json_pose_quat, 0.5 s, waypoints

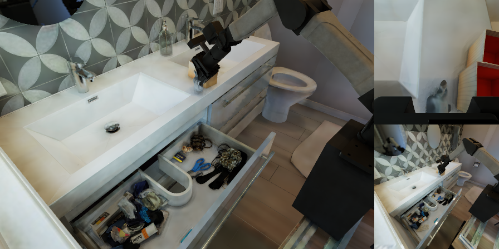R 596 -35 55, 62 10 -78, 17 -98 1, 24. Camera -7 565 535, 58 -50 -64, -65 -76 0
{"arm": {"position": [0.596, -0.035, 0.055], "rotation": [0.026, -0.940, -0.084, -0.331], "gripper": 0.024}}

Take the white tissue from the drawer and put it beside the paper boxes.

{"arm": {"position": [0.593, -0.034, 0.051], "rotation": [0.024, -0.942, -0.081, -0.326], "gripper": 0.021}}
